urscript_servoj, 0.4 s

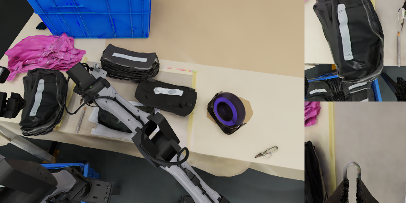R joints 56 150 137 -36 4 65, 370 316 62, 41 50 -76, -5 -82 -57, 11. L joints 58 80 87 -77 20 56, 199 448 248, 45 10 -89, 0 -99 -12, 93. Camera 23 -20 752, 43 7 -90, 16 -99 0
servoj([0.9851, 2.6252, 2.3891, -0.6303, 0.0672, 1.1409]) # right
rq_move(225) # right
servoj([1.0183, 1.3954, 1.5225, -1.3390, 0.3443, 0.9822]) # left
rq_move(3) # left

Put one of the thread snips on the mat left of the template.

servoj([0.9994, 2.7164, 2.4815, -0.6305, 0.0227, 1.1131]) # right
rq_move(255) # right
rq_move(0) # left
